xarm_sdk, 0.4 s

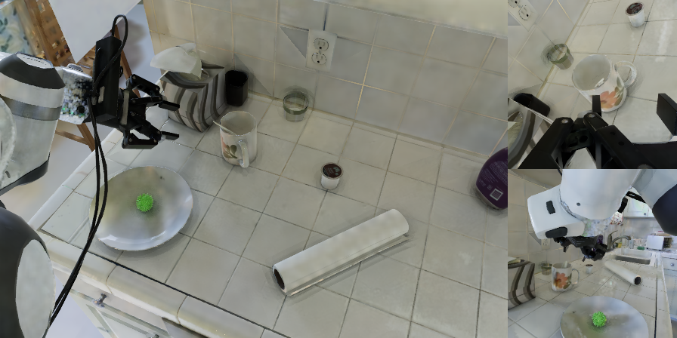R 660 178 181, 53 -64 -56, -84 -36 -40, 58. Camera 160 -187 760, 59 23 -77, 36 -93 0
arm.set_servo_cartesian([659.8, 177.7, 180.7, -144.6, -47.0, -94.3])
arm.set_gripper_position(559)

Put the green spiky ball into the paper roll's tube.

arm.set_servo_cartesian([618.9, 185.9, 175.9, -147.5, -22.6, -122.7])
arm.set_gripper_position(564)
